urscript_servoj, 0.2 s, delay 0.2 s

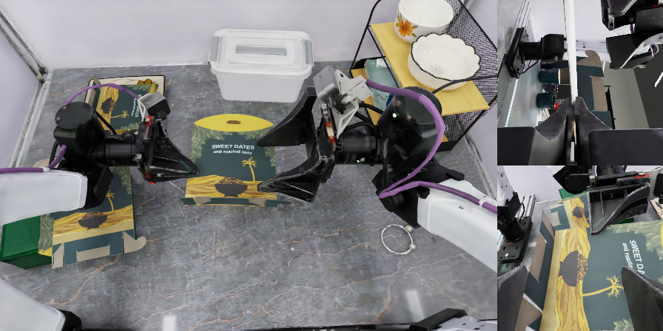R joints 22 79 44 38 -68 12, 249 -31 275, -1 100 3, 99 2 -17, 84. L joints -8 98 39 55 81 -86, 273 92 209, 1 -100 -1, 1 -1 100, 2. Camera -2 -8 707, 49 1 -87, 0 -100 -1
servoj([0.3791, 1.3766, 0.7649, 0.6623, -1.1954, 0.2120]) # right
rq_move(2) # right
servoj([-0.1444, 1.7176, 0.6845, 0.9610, 1.4196, -1.5008]) # left
rq_move(250) # left

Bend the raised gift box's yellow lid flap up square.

servoj([0.3132, 1.6663, 1.0064, 0.6789, -1.2551, 0.4477]) # right
rq_move(1) # right
rq_move(255) # left
